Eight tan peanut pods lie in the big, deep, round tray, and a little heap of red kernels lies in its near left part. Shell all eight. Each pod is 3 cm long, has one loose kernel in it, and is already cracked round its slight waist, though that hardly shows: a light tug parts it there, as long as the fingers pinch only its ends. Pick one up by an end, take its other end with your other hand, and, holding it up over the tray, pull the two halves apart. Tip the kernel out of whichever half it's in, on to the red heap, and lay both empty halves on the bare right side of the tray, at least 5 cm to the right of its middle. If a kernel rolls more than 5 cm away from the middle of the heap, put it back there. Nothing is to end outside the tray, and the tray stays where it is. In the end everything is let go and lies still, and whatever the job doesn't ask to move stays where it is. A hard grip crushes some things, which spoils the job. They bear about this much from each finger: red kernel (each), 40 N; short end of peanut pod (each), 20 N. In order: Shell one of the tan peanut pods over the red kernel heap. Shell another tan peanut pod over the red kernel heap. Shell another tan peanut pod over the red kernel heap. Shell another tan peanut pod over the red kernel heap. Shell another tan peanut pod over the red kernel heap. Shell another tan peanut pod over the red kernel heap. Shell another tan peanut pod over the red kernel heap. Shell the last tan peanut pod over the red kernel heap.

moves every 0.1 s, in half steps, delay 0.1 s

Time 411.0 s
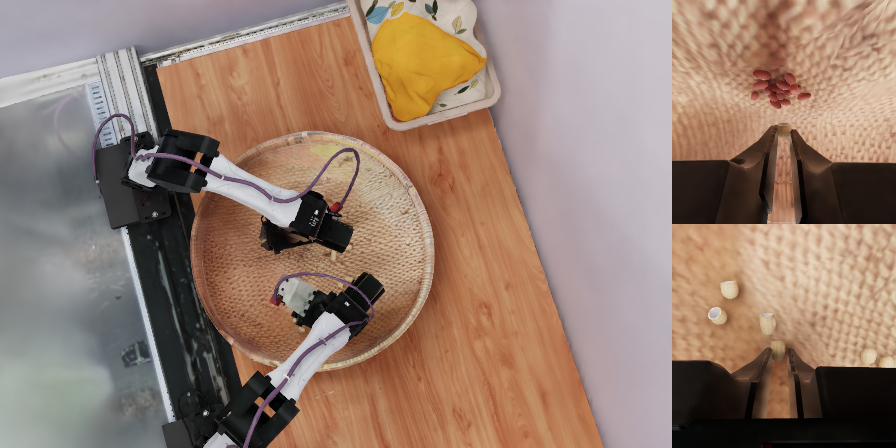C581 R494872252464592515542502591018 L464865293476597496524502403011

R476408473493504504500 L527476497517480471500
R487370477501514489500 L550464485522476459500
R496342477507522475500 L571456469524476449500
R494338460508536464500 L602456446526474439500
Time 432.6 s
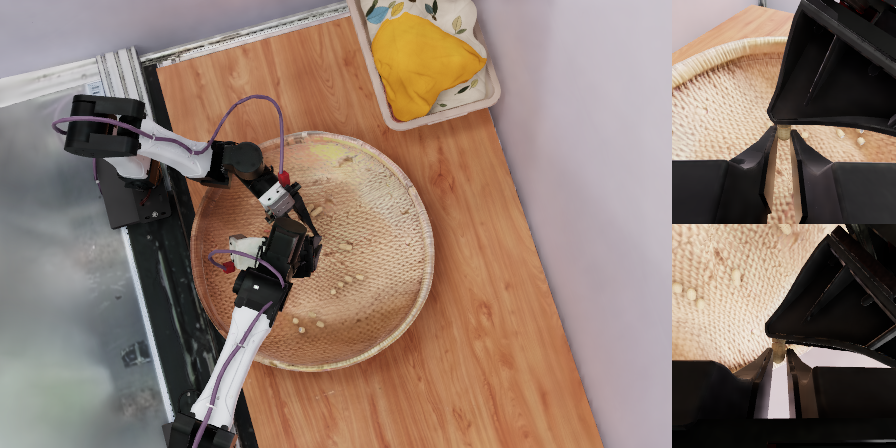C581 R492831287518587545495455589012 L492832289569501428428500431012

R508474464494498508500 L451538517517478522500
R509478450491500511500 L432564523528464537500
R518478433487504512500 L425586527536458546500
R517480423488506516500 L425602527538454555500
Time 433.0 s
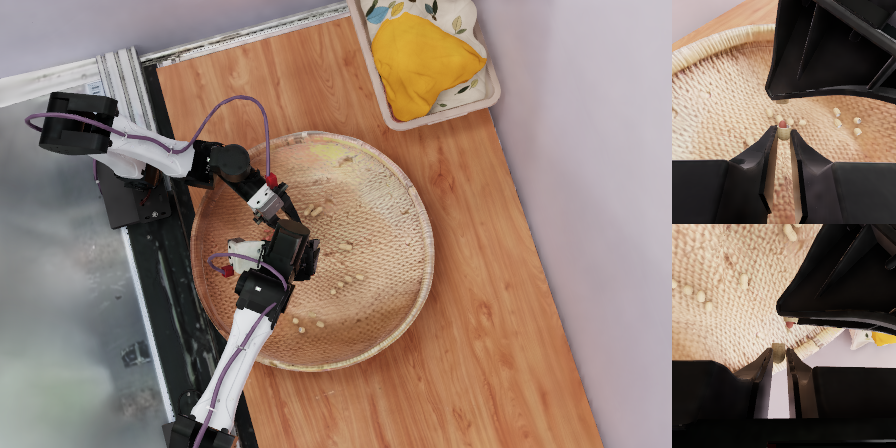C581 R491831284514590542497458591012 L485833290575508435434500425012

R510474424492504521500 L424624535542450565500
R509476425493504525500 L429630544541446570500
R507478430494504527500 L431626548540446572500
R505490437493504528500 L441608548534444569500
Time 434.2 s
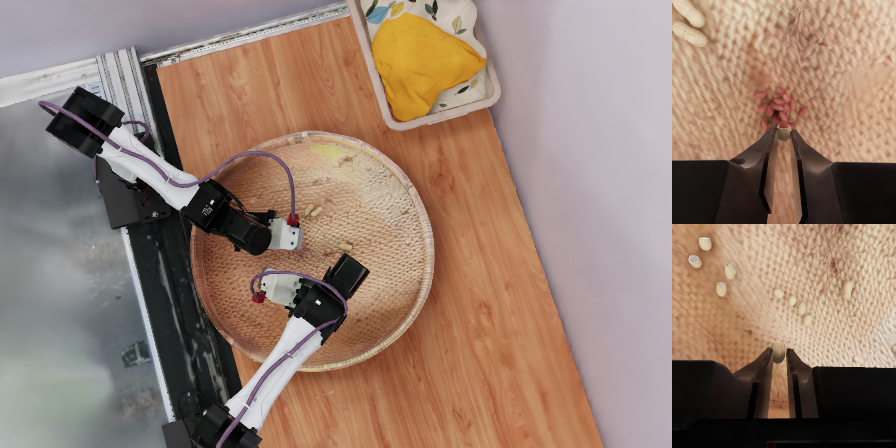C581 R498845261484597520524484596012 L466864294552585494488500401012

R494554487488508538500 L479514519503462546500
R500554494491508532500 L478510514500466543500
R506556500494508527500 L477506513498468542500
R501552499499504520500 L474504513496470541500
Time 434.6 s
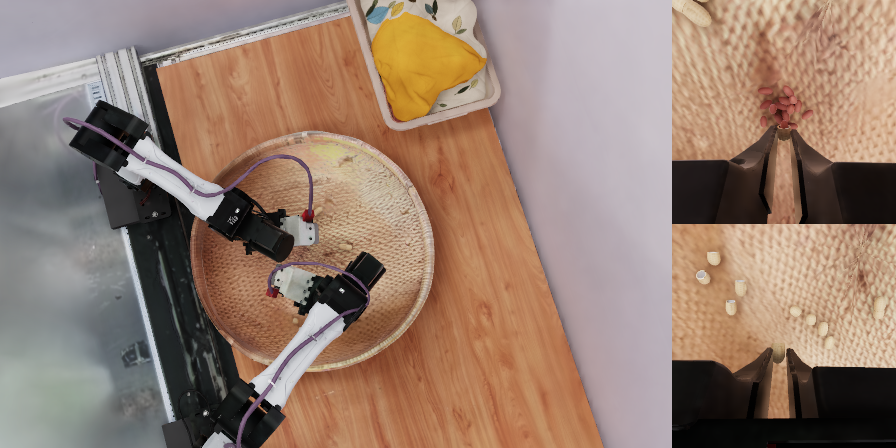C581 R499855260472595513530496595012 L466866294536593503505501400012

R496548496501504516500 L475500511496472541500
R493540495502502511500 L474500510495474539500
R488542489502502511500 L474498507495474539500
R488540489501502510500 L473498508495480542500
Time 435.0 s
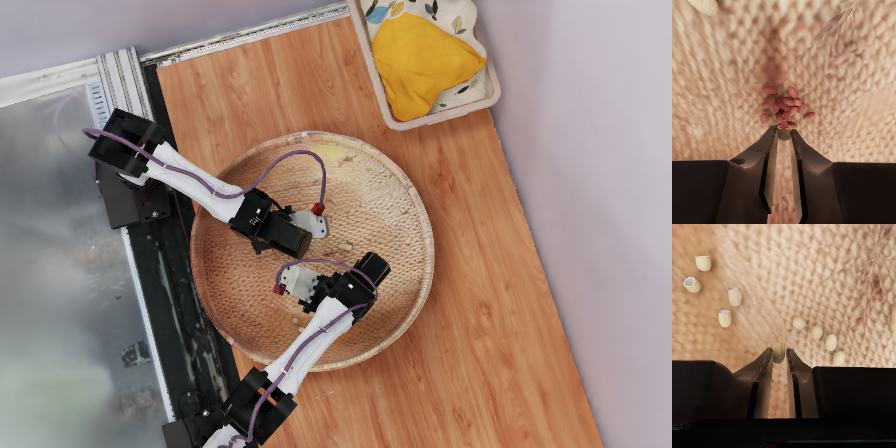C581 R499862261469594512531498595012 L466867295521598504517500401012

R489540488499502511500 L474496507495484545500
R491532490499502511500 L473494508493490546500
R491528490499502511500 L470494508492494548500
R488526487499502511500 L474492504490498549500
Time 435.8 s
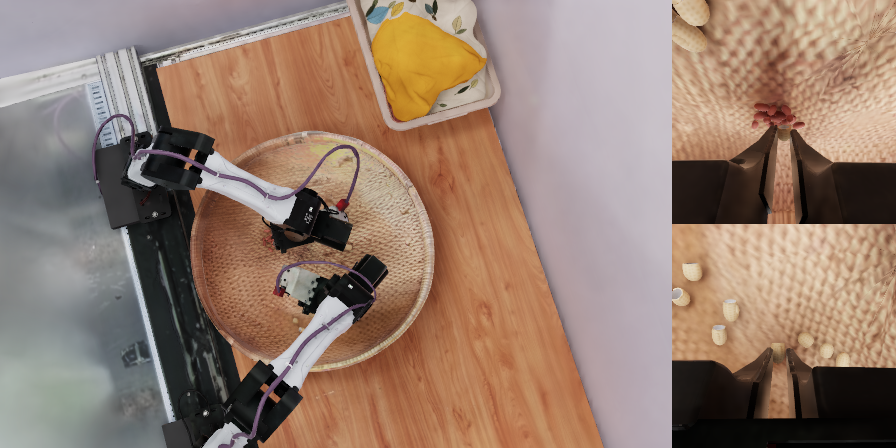C581 R499870260468594512531499595012 L471869293489599497526500403012

R488512487499502511500 L466482507495502531500
R488508487499502511500 L460480509499502523500
R488508487499502511500 L467480508499502517500
R488506487499502511500 L473482508499502514500
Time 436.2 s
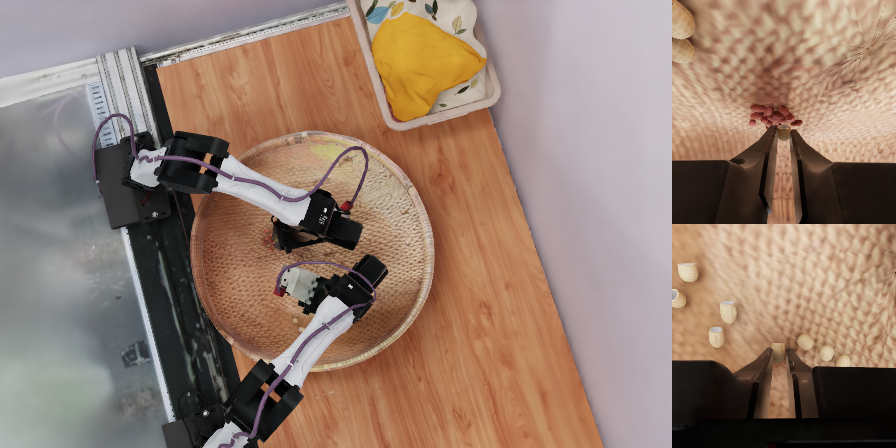C581 R499871260468594512531498595012 L470869293479598495525500403012

R488506487498502513500 L474482507499502514500
R489506488499500511500 L478484506501500513500
R489504491498500510500 L484488506501500510500
R491500492498498507500 L488494505
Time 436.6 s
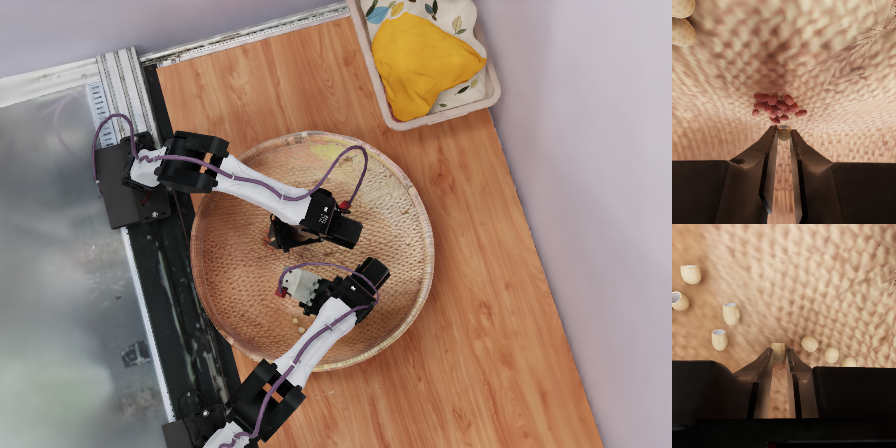C581 R499872259465593513533499594012 L468867293475597495524501403012

R490498495 L491498502
R495498497
hold
hold
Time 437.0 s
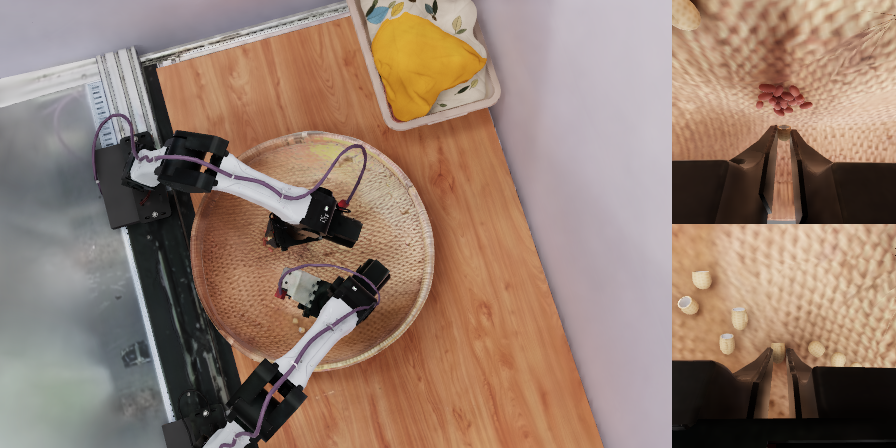C581 R497872258463592512532501595012 L467866294473596495524502403012

hold
hold
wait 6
R492484491496500501512 L501500499500500497500
R484468482491500505512 L503498500500502494500
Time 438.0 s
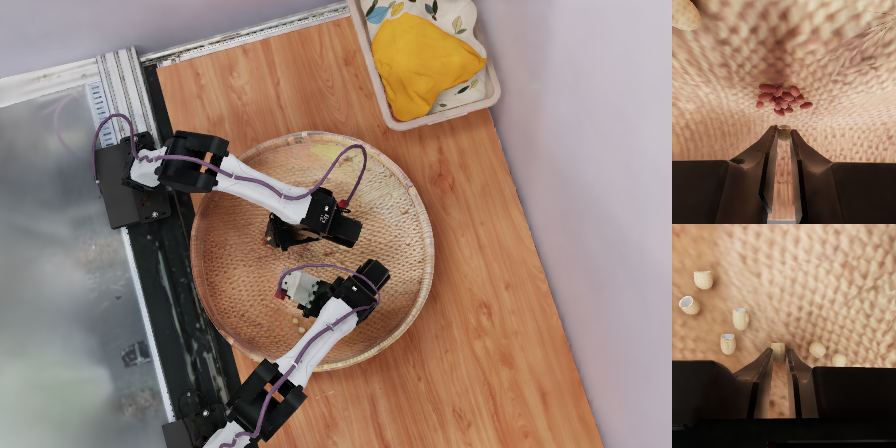C581 R497872258463592512532501595013 L467866294473596495524502403012

R479436476493504504509 L508496500501504489500
R480404475494506500500 L514492504504506483500
R487368477502516487500 L526482499504508472500
R494336476509528474500 L534472493506512462500
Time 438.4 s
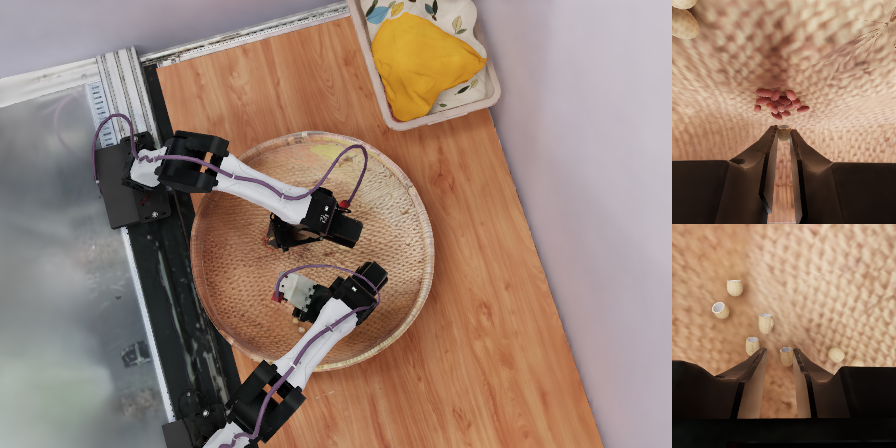C581 R494868254458591507532508594023 L468867294475597495524501403012

R492330458512540462500 L560456465507520445500
R487340440511550458500 L584446438505526431500
R493368423509554459500 L613450407505532421500
R509386423511556458500 L638454388504534414500
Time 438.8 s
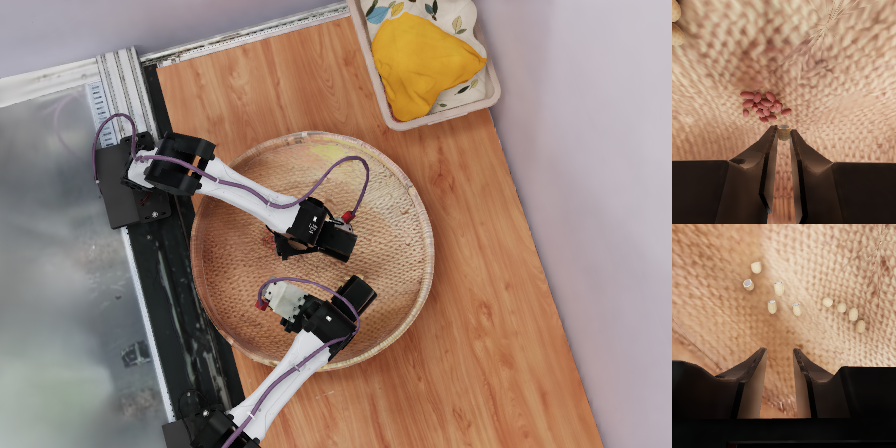C581 R492844249476595520547494588023 L474864288493600499514500401012

R546400422515554457500 L649458381501532411500
R574408421518554454500 L647466382498530413500
R614420412520554456500 L609498411500524431500
R637434410518550457500 L576520435502520445500
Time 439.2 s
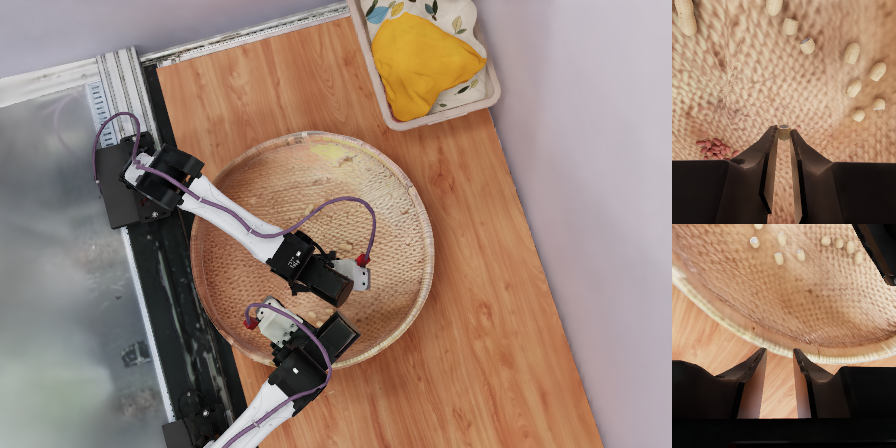C581 R496828236499596529563478574023 L489860270529596496495497400012

R650452407515546460500 L547540466504512462500
R657462409514538461500 L531556486504506475500
R657468411511532464500 L521556497505502485500
R655476416508528466500 L518550502503500489500
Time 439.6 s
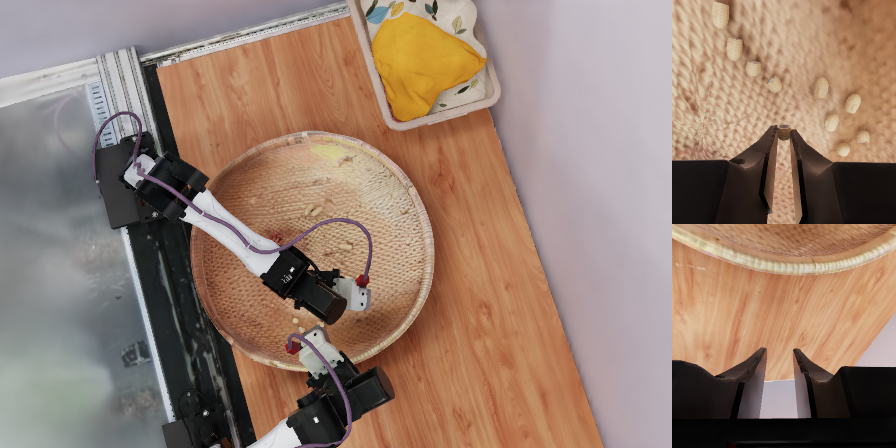C581 R515824219519593532577466554023 L493867265541591495488500401012

R637482431507520472500 L517528501502500490500
R618484446507516475500 L517510498501500489500
R581476474507506478500 L520498496499500487500
R555468496505502479500 L519496497499500487500
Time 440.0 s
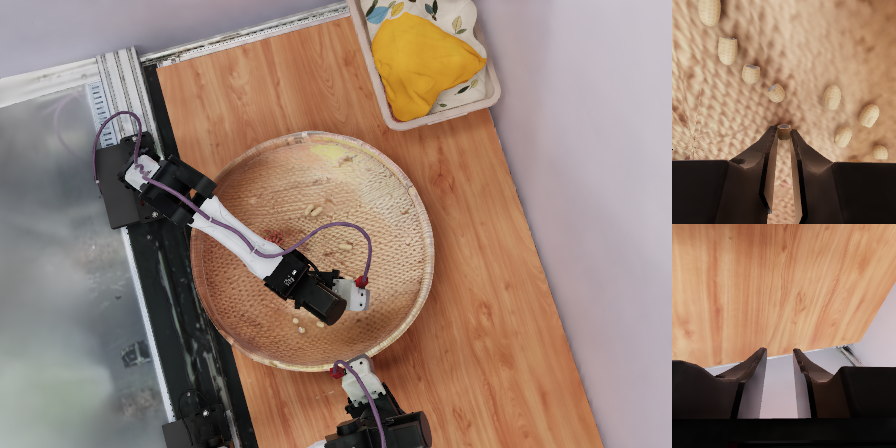C581 R531827206528592528582462542023 L493872266540591496488501401012

R538466509507498481500 L519496497499500487500
R532466512505498482500 L520496496499500487500
R531468510507498483500 L519496497499500487500
R529468509504500483500 L519496497498500489500
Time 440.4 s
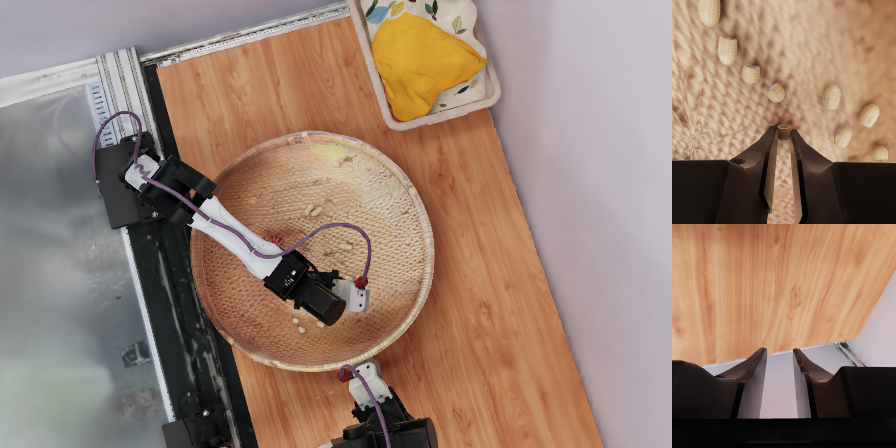C581 R533826205530591529581460542023 L493872266541591497488502401012

R526472509505500485500 L519496497498500489500
R518482505502500490500 L519496497498498491500
R508492503 L519496497498498491500
R503496500 L519496497498498491500
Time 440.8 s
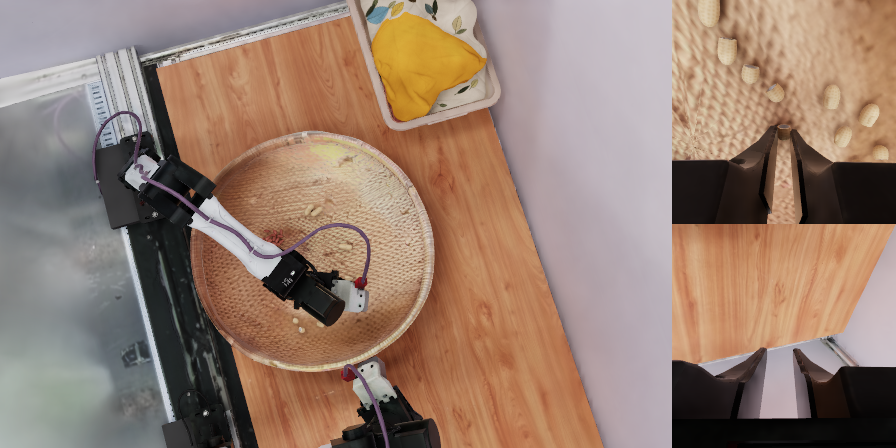C581 R537823206535588531579454542023 L493872266541591497487502401012

L517496495498498491500
L517496495498500491500
L516496494498498491500
L516496494498498491500
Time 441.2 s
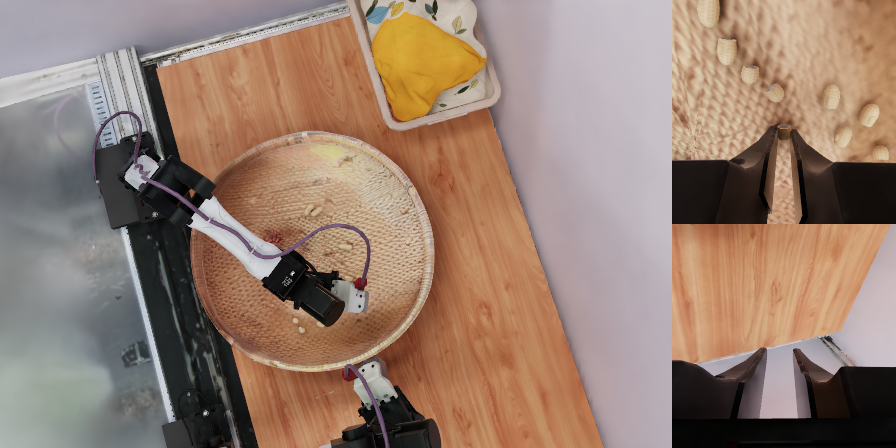C581 R537822206536588531578454542023 L493872266542591497487502401012

L516496494498498491500
L516496494496498493500
L516496494496498493500
L516496494496498493500
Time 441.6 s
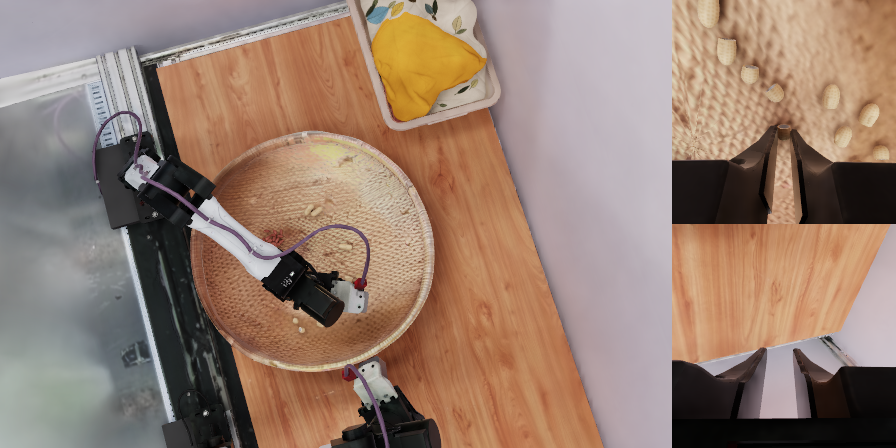C581 R537822206536588531578454542023 L493872266542591497487503401012

L515496492496498493500
L515498492496498493500
L509492498499498496516
L503486503501498499516
L511462501500500494513
L514442501499500493500
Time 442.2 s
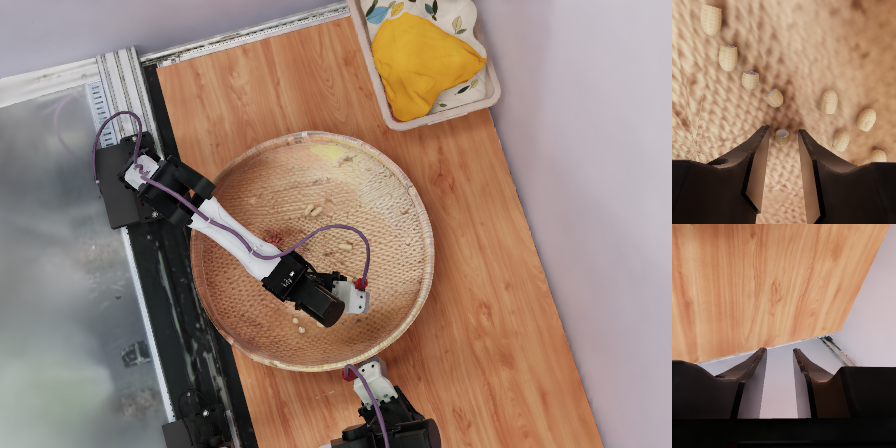C581 R537822206536588531578454542023 L494872265544590497487503401026

L525408504495504483500
L534376508492506473500
L547366528487508464500
L559368549486506457500
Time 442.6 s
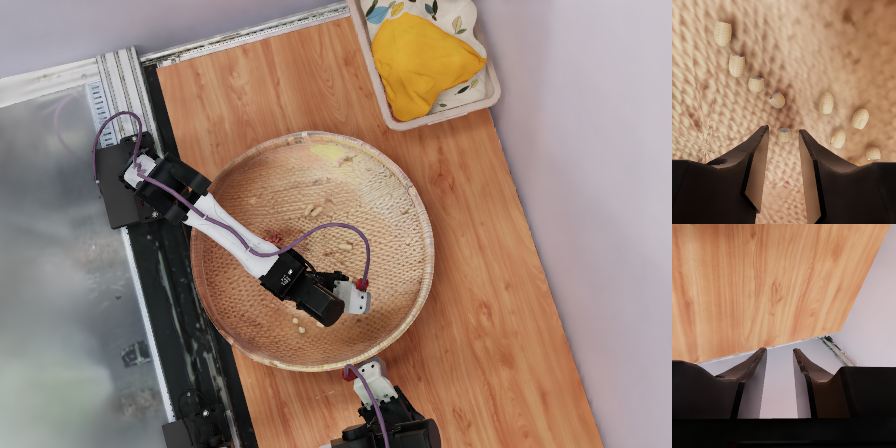C581 R537823206536588531578454542023 L496866265549587495485503401027

L563412586487502458500
L562456606491500463500
L545504605494498473500
L534524590496500477500
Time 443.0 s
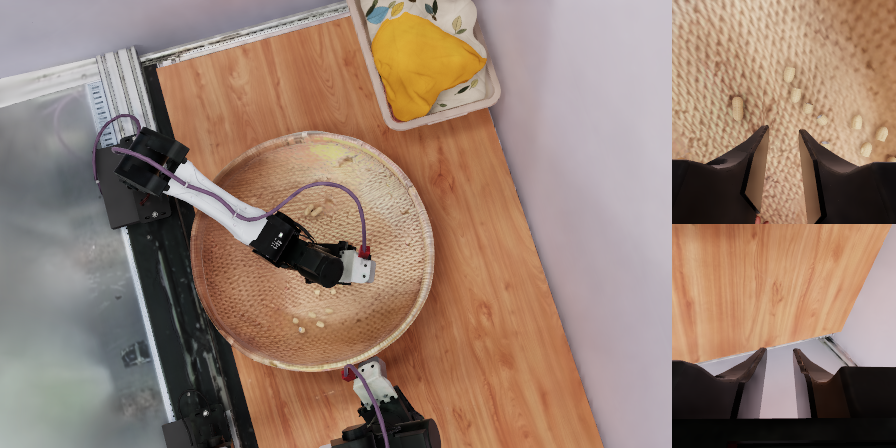C581 R537823206536588531578454542023 L504857280564576493487502401027

L518528553495504486500
L508524527495506491500
L511498503494506490500
L510488494493506493500
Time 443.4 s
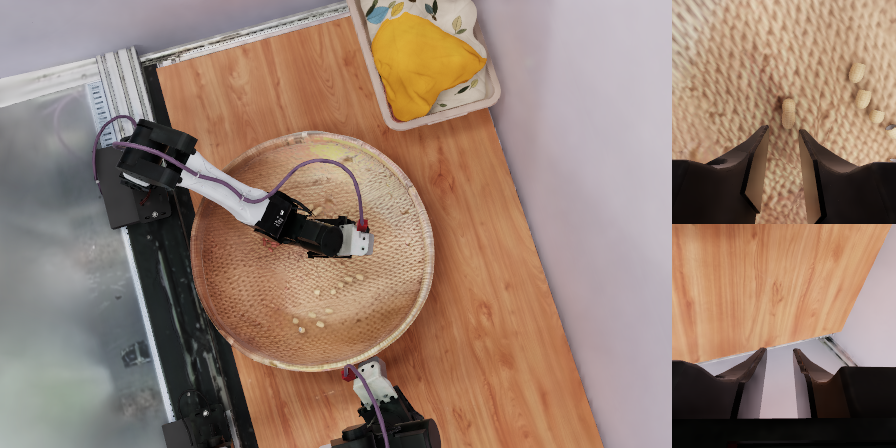C581 R537823206536588531578454542023 L505866292567574496490504401027

L508484491493504495500
L506484492495504497500
L502486493494504500500
L502488493494504500500
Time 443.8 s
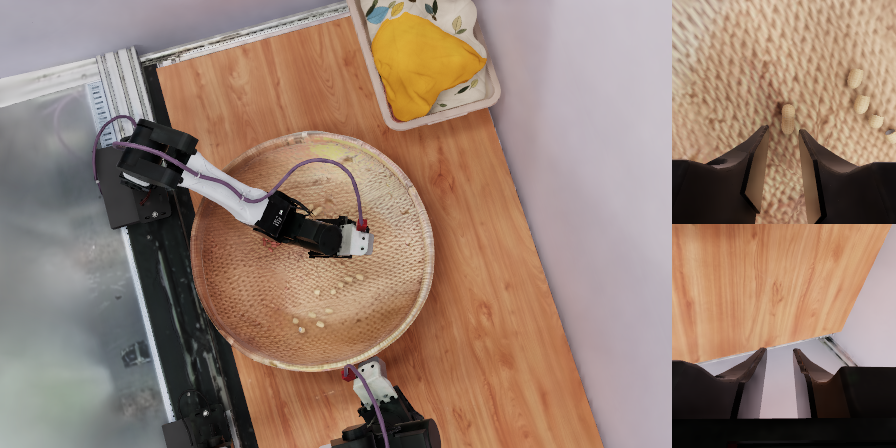C581 R537823206536588531578454542023 L506865291569572495489504401027

L500488494494504500500
L500488497
L501488499
L503488500
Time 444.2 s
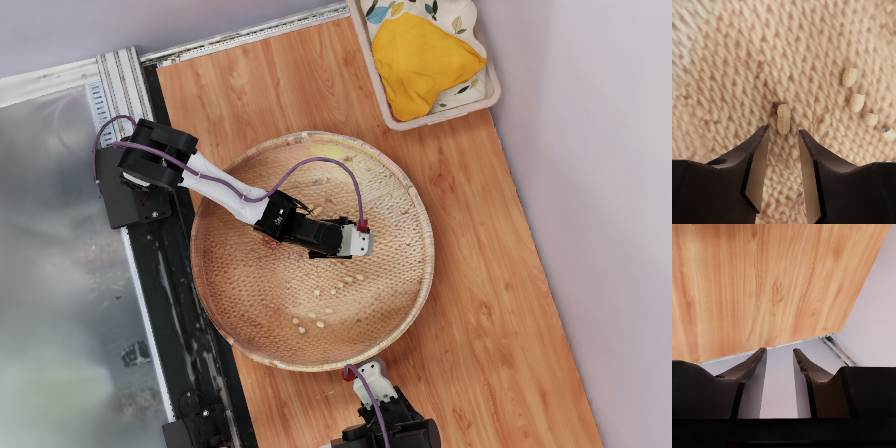C581 R537823206536588531578454542023 L506866290568573492487502401027

L501488501
L501492501
L501496501
hold
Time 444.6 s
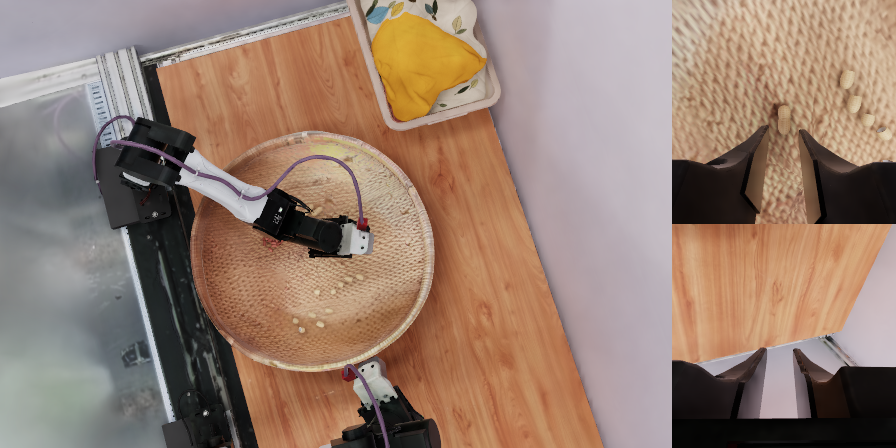C581 R537823206536588531578454542023 L507864291569572492487501401027

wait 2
L503510500500498500500
L507518499500498497500
L507528499
L507536499
L501548501501498501500
L493560504504498507500
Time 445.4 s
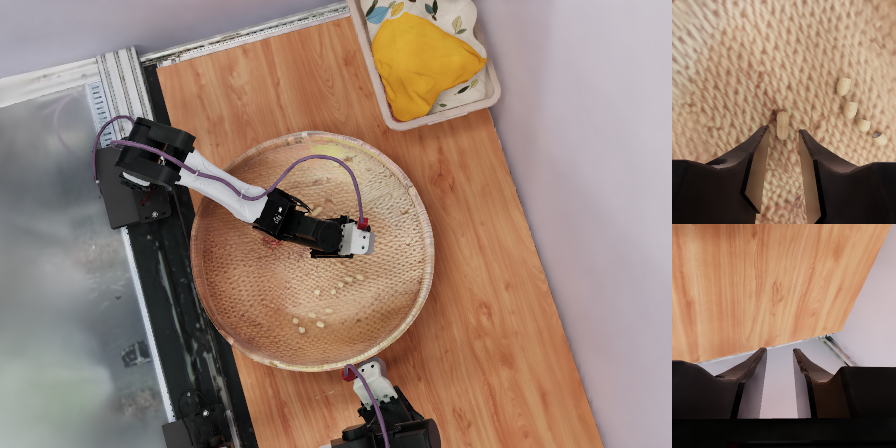C581 R537823206536588531578454542023 L508863290571570491487500401027

L491558505504498507500
L493552504502498506500
L494542502
L496536504
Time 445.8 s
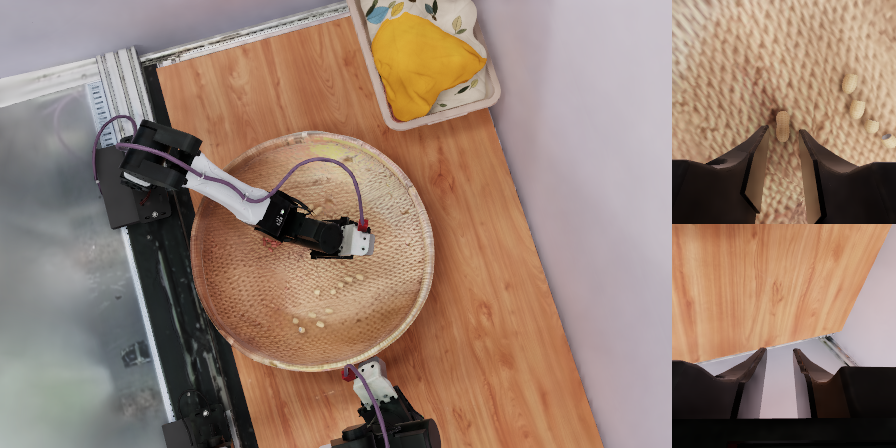C581 R537823206536588531578454542023 L508867290570571491487501401027

L494534502
L493534504
L493534504
L493534504502498506500
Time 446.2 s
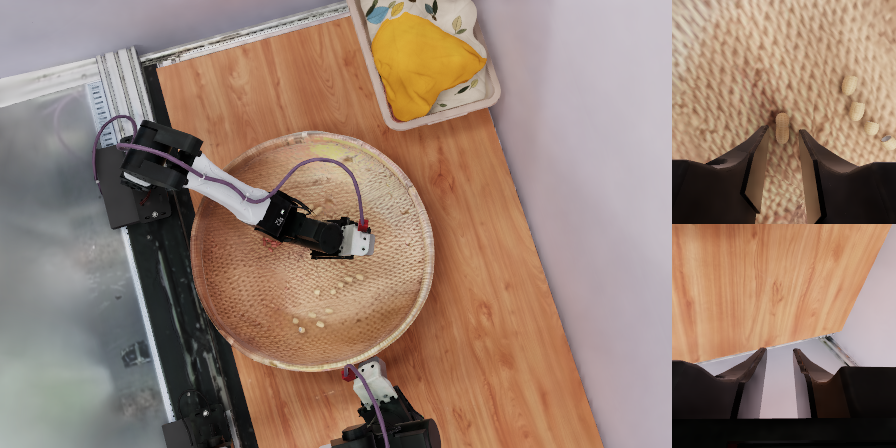C581 R537823206536588531578454542023 L508867290570571491487500401027

L493532504502498506500
L496520504
L499506501
L499506501
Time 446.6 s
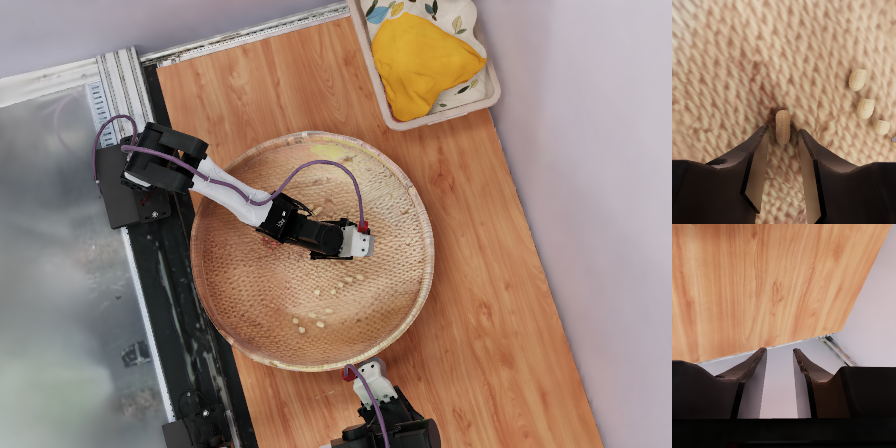C581 R537823206536588531578454542023 L507871290569572492487501401027

L499506501
L499506501
L499506501
L500504503
L500504503
L499506501
L499506501
L499506501
R500500500501500499513 L499506501500498500482
R500500500501500499513 L499506501500498500482
R500498500501500499510 L500504500500498500487
R503492500 L496506498
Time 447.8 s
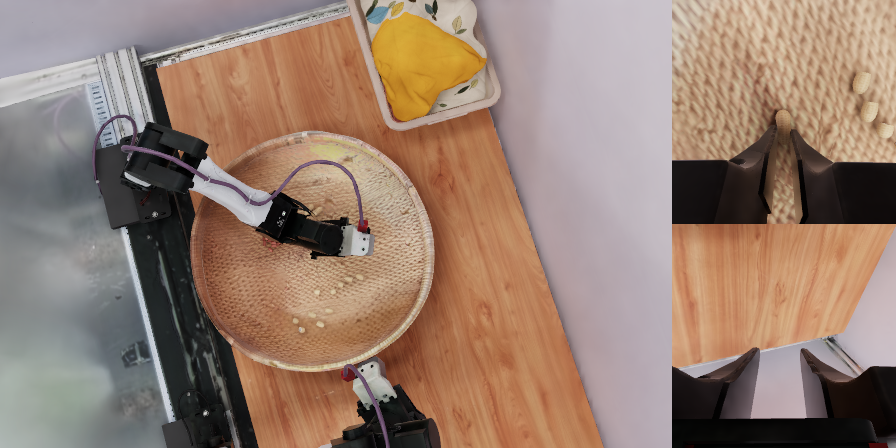C581 R536824206535589530579455542035 L508870291570571493488502401012

R504490502 L497504497
R504492502 L497504497
R496490514 L499484490497506500500
R487488528502502496500 L500466482496512498500
R467486562500496494500 L498422477490524485500
R448484589500490494500 L497378473483534472500
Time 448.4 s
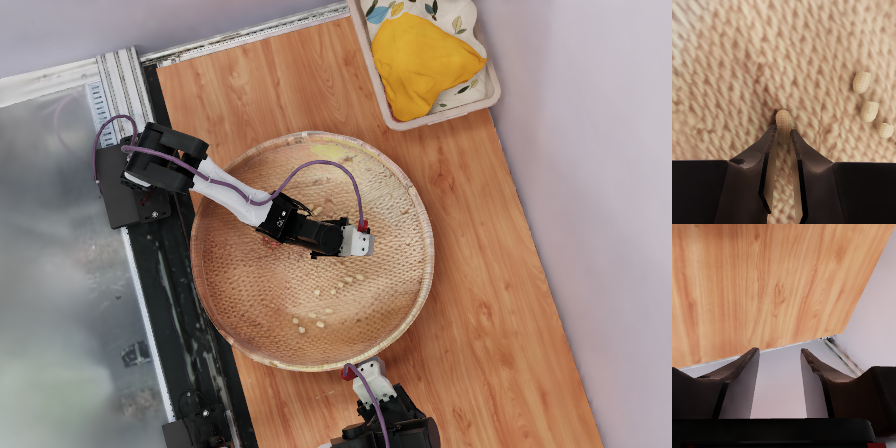C581 R536824207535589531578455542036 L507871291569572493488502401012

R429482616500484494500 L487336474477544456500
R423480624502482493500 L487306479474546440500
R420484630500480492500 L481310482471550432500
R420488633500478492500 L471326480472552429500
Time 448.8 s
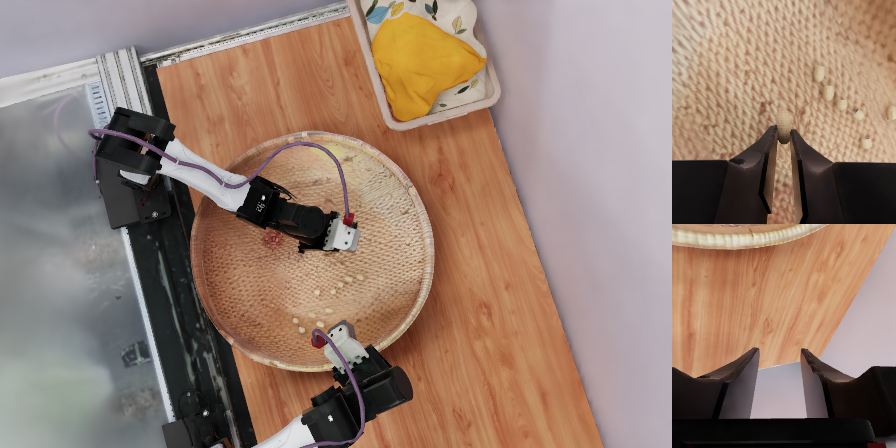C581 R525822227532588535570453554036 L503854289576560473472493404012

R421490634500474492500 L463348479473554428500
R424492634502472490500 L459358478475556426500
R427494637502466490500 L460376482477552426500
R432496646503460489500 L460388488479550425500
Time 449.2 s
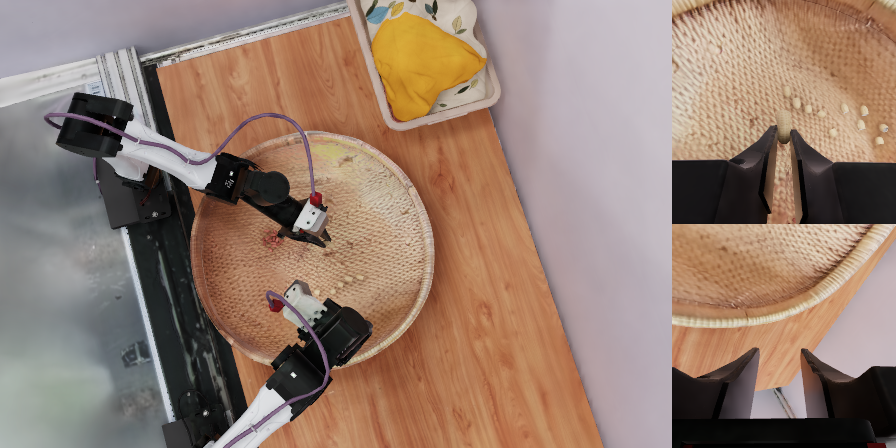C581 R510821249527587541555451567036 L497840288580534450451490414012

R436500651503454489500 L468416494483542435500
R436500654505446488500 L475436496486538443500
R446504631504446486500 L489454497491528457500
R457506611504448486500 L495478497495522470500
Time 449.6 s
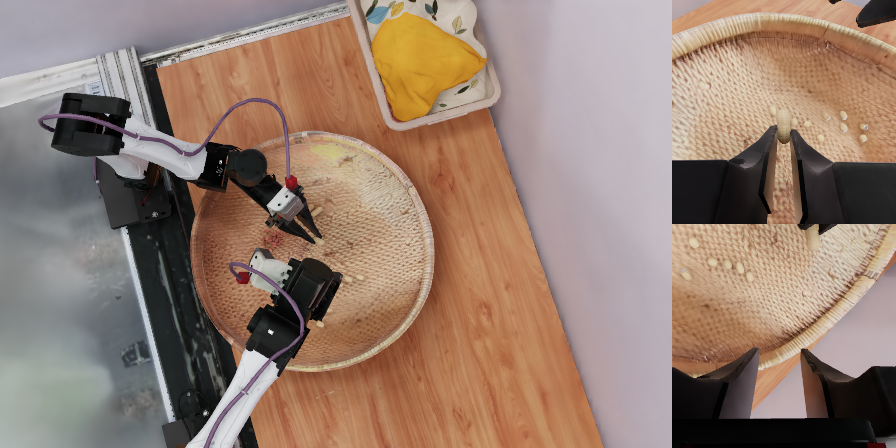C581 R498823270518586547535450579036 L492835289575512435436493424012

R473508581503456489500 L496480498497514479500
R484506563505462490500 L497474497498510480500
R492504545505470493500 L497466497498506483500
R494504535504478496500 L500468497499504484500
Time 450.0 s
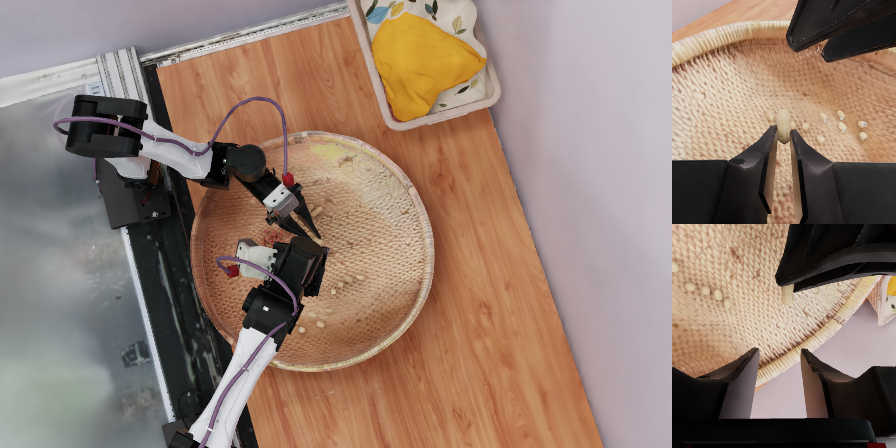C581 R494826280512586549517450585036 L492836289572506431431496428012

R494502527504484499500 L500476500501502489500
R496500522504490499500 L500478500500502492500
R498500518503494500500 L500482500500502492500
R498500515 L500484500500500494500
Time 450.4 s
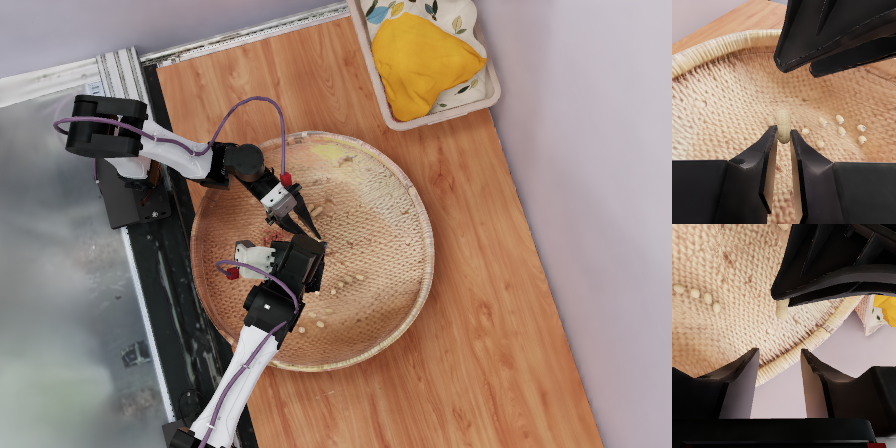C581 R493826282510586551510449585036 L492835289571504430430498429012

R499502514 L501484501
R499502514 L501488501
R499500514 L501492501
R499496511
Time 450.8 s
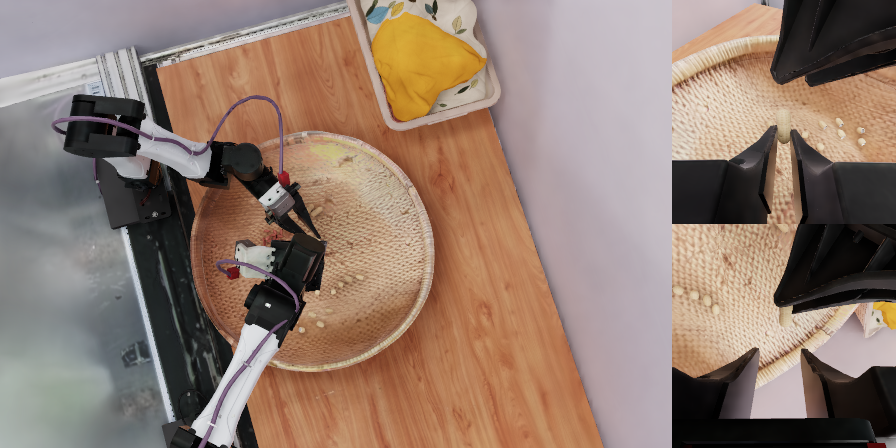C581 R493827282509586550510449585036 L492833289571502430430499429012

R500490508
R498492504
R497494503
hold
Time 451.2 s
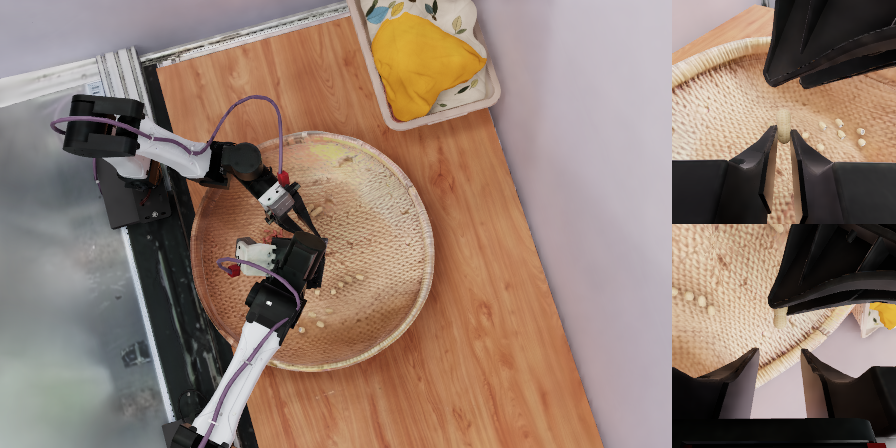C581 R494827284509585551510448585036 L492833289571502430430499429012

hold
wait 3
R501508504501500499500
R501514513
R501524516
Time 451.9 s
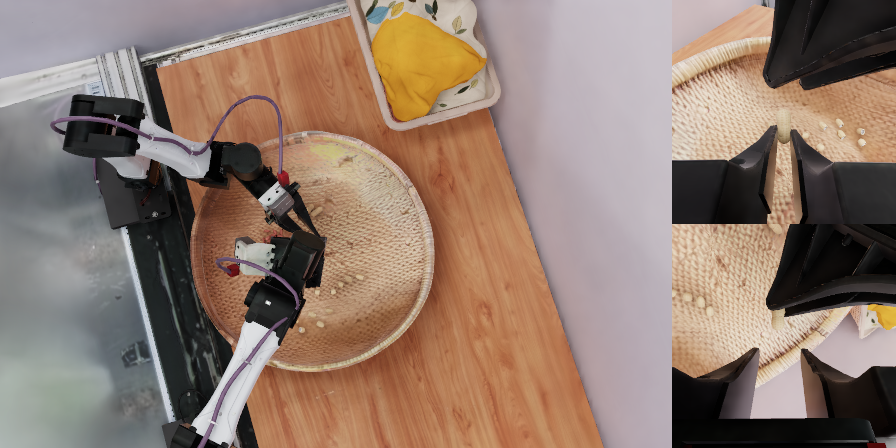C581 R493826284509585552509447585036 L492833289571502430430499429012

R498534515
R498542510
R496548504494502502500
R497546500491502502500
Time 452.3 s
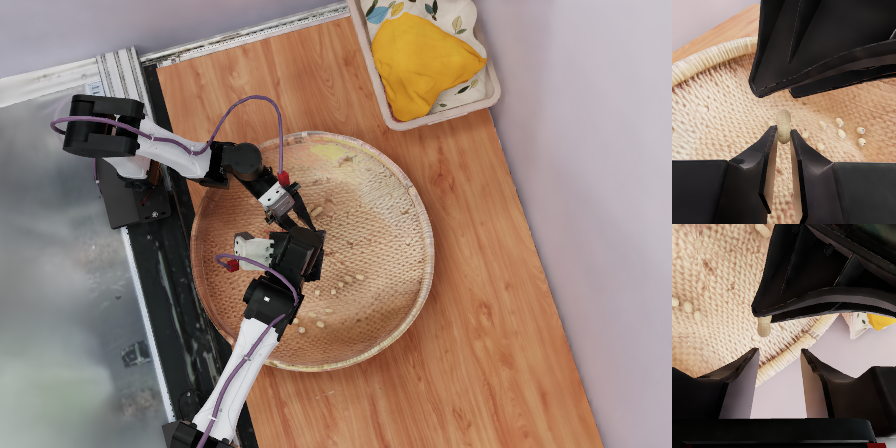C581 R493827287509583554507445583036 L492833289571502430430499429012

R499542499493504501500
R500536494494504502500
R502530493494504502500
R503528489494506502500
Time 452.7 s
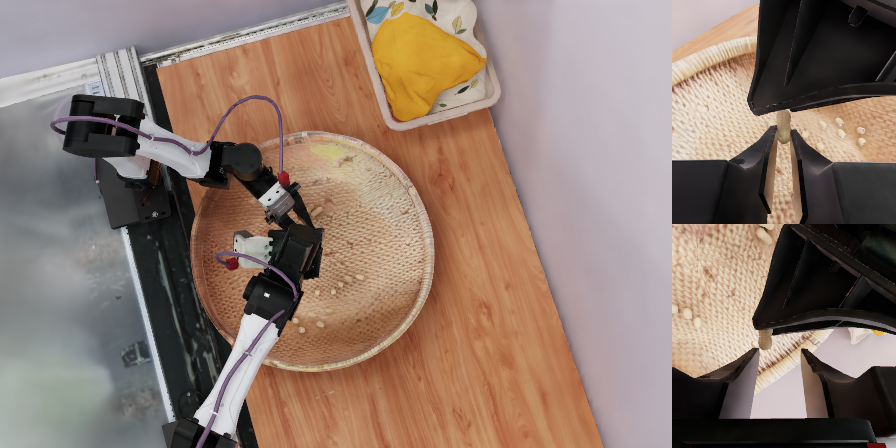C581 R492829289508584554506445584036 L492833289571502430430499429012

R503528489494504502500
R503528489494504502500
R503524489494504502500
R505516493496504501500
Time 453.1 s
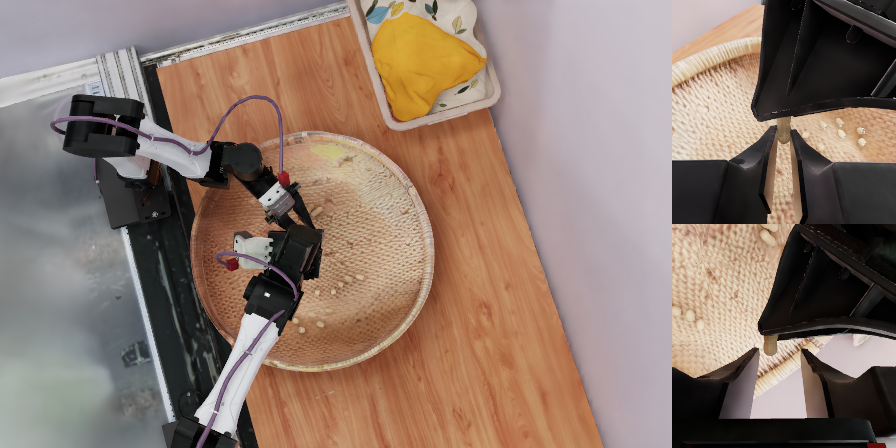C581 R492831288508584553507446584036 L492833289571502430430499429012

R506508495
R504504496
R503502497
hold
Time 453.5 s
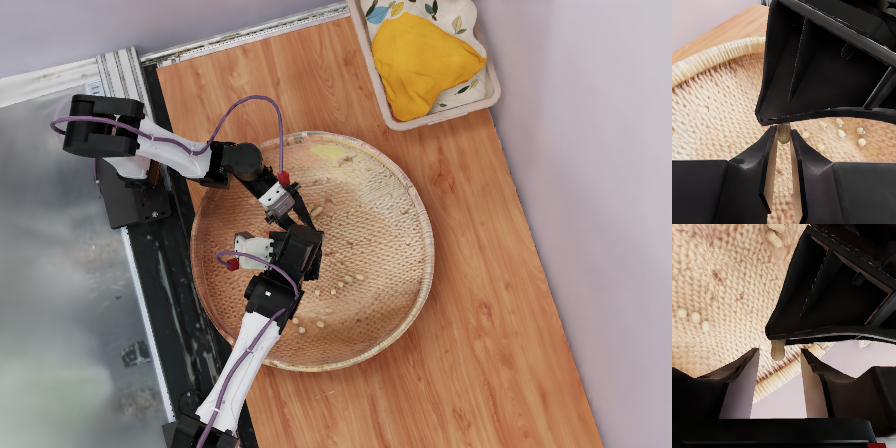C581 R492833288508585552508448585036 L492833289571502430430499429012

hold
hold
R500500500500500500473
R500500500500500500474
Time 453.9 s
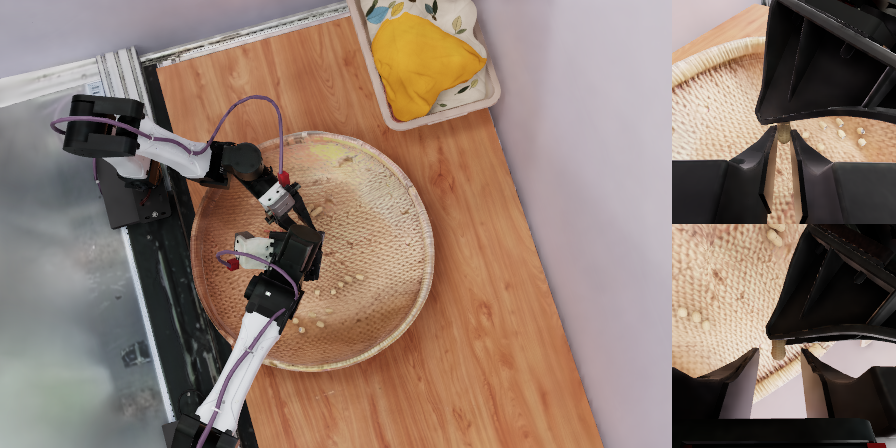C581 R492833287508585552508448585032 L492833289571502430430499429012

R500500500500500500481
hold
hold
hold
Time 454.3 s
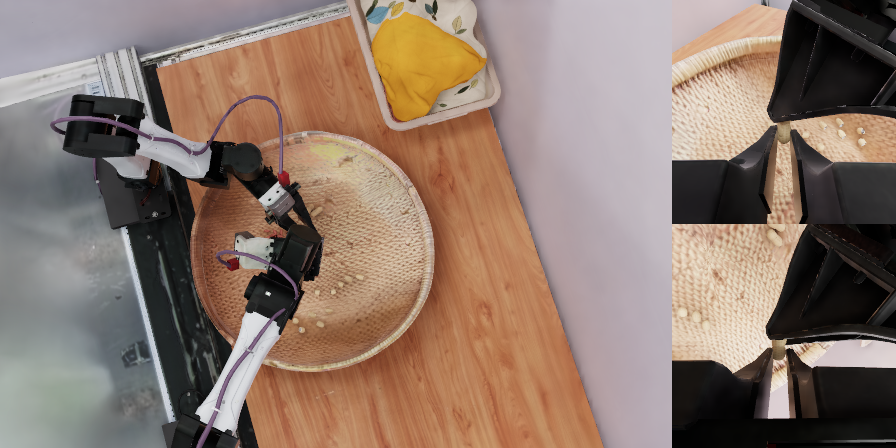C581 R492833287509585552508448585012 L492833289571502430430499429012

R503496497 L499502501
R506492495 L497504503
R509484484499500501500 L493508507
R513478475497498503500 L490512509
R512478465494498505500 L468520509508492509500
R512476457493498507500 L447530510516482518500
R513478443488500508500 L423554510527470530500
R524482425483504507500 L412580509533462543500
